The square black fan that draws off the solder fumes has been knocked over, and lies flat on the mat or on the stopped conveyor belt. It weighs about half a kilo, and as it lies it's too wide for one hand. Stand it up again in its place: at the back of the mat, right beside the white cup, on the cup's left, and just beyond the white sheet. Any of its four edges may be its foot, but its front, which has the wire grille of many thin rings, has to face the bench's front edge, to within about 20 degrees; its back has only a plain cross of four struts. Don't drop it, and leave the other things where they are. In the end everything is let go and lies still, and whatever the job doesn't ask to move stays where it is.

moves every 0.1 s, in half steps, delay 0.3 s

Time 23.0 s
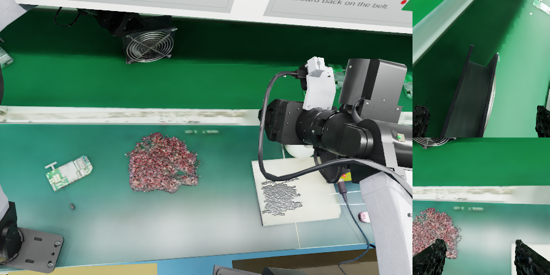C566 R558626310480582554598520505057 L490647381577560523543479412084

R569500426483530478500 L496504517519516510500
R562496433485528480500 L494504517517512510500
R555494440487524481500 L494504517515510508500
R546490448490520483500 L494504517513506506500
R542490452492520483500 L494502519511506507500
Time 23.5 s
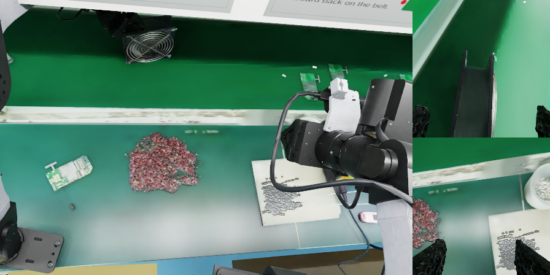C566 R567626301493587549599512492057 L491647381577561520533489406084

R540492452492520483500 L494504519511504507500
R542492452492520483500 L494504519511506507500
R544492452492520485500 L494504517511506507500
R544490452494522485500 L492504519511506507500
R539490457494518487500 L492502519509502505500
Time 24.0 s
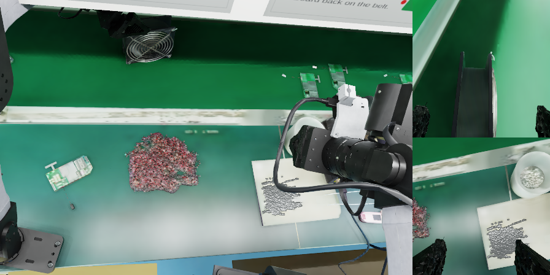C566 R569625299498588547599508487057 L491647381577561519530492405084

R531492460494516487500 L492502517507500505500
R529492462494514489500 L492502517506500503500
R528494464494514489500 L490502517506500503500
R528494464494514489500 L490502515504498503500
R528492464494514489500 L491502511
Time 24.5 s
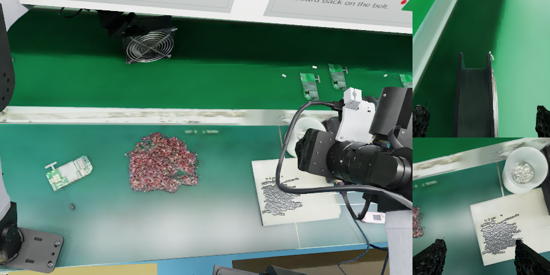C566 R571625297502588547598506484057 L492647381576562518527495404084

R522494469497512490500 L491502509
R516496480497508494500 L493502507
R509500489 L495504505
R504504497 L494504503
R500502502 L494506503
